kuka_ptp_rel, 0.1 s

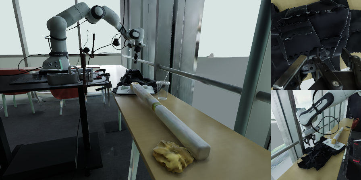R joints 24 56 -10 -66 9 112 34, 677 213 213, -19 -5 -98, 35 93 -12, 49. Camera 258 -1316 372, 25 93 -28, 96 -26 0

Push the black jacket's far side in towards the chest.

PTP_REL {A1 0.72, A2 0.02, A3 -0.42, A4 -0.25, A5 0.81, A6 0.85, A7 3.79}
GRIP(48.3)
